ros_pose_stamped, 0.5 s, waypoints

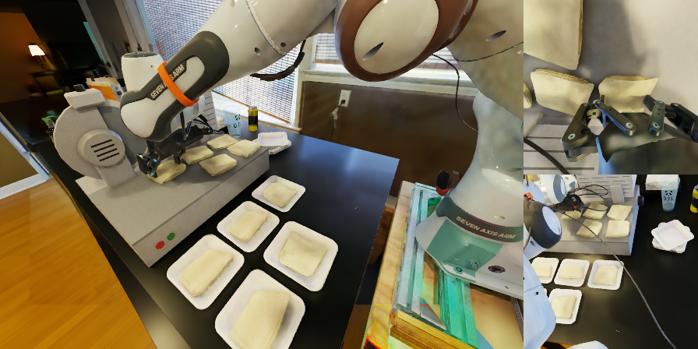R 767 276 118, 24 2 -97, -8 100 0, 83. Camera 198 494 473, 50 -63 -59, -80 -60 -4
pose: {position: {x: 0.7672, y: 0.2763, z: 0.1182}, orientation: {x: -0.038, y: 0.992, z: 0.006, w: 0.121}}
gripper: {position: 0.0831}

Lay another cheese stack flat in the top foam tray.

pose: {position: {x: 0.7647, y: 0.2680, z: 0.1562}, orientation: {x: -0.038, y: 0.992, z: 0.005, w: 0.120}}
gripper: {position: 0.0823}
